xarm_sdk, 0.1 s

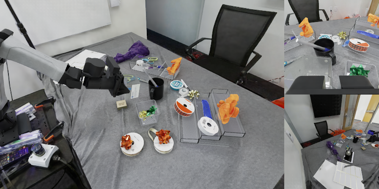R 513 -214 137, 89 -14 -43, -17 -99 -3, 1. Camera 269 -727 623, 40 63 -67, 81 -58 -6
arm.set_servo_cartesian([512.9, -214.4, 136.8, -175.4, -64.3, -13.8])
arm.set_gripper_position(7)

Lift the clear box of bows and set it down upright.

arm.set_servo_cartesian([469.3, -194.9, 126.6, -173.1, -44.6, -14.7])
arm.set_gripper_position(0)
